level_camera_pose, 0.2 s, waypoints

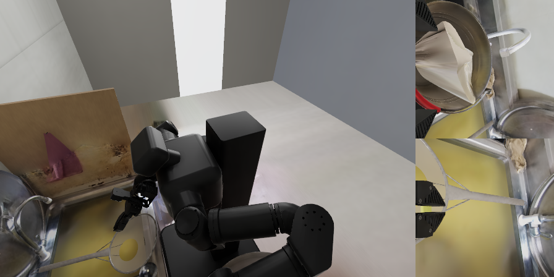R -428 900 447, -59 73 -35, -35 16 92, 9. L -240 735 72, -79 60 -11, -12 2 99, 108. Camera 1267, 0 62 78, 100 0 0
R393725362441573465465516592009 L440684268421560489488502599108

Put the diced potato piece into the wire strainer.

R399734352451580466460513591005
